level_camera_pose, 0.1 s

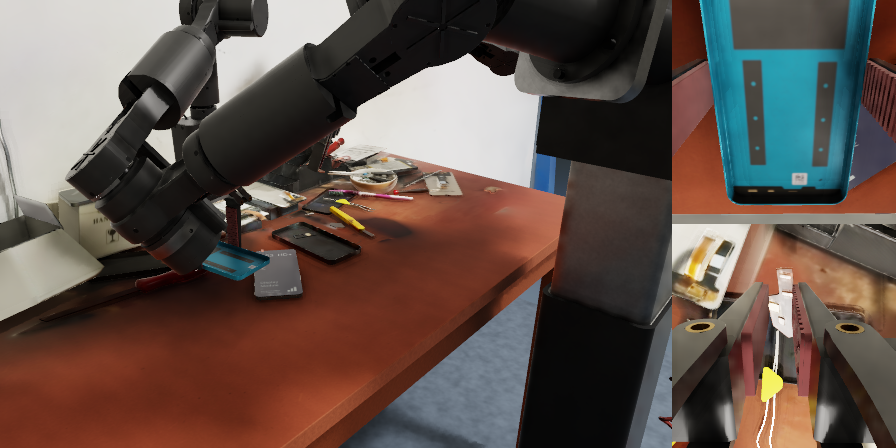R -41 388 1235, -31 95 11, 33 0 94, 13. L -187 418 849, 0 100 0, 56 0 83, 77. Camera 478, 0 40 92, 100 0 0
R490597559469595511533500594013 L453604462500600500556500583077

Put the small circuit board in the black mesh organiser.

R477596564465592518548501588010 L453605462500600500556500583075
